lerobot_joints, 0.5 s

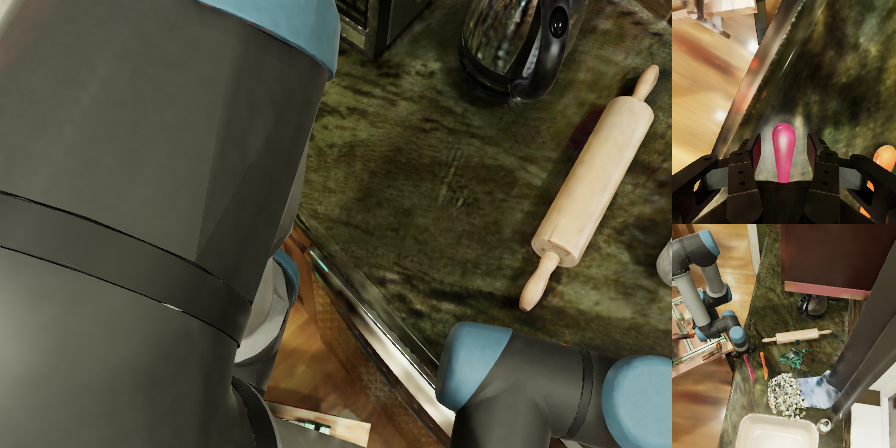R joints -248 -84 140 -146 -90 184, 258 -290 23, 0 0 -100, 95 30 0, 42. Camera 82 -119 798, 28 21 -94, 60 -80 0
{"j1.pos": -248.5, "j2.pos": -84.2, "j3.pos": 139.8, "j4.pos": -145.5, "j5.pos": -90.1, "j6.pos": 184.2, "grip.pos": 50}

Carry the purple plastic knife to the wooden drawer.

{"j1.pos": -248.5, "j2.pos": -83.7, "j3.pos": 139.9, "j4.pos": -146.2, "j5.pos": -90.1, "j6.pos": 184.2, "grip.pos": 0}
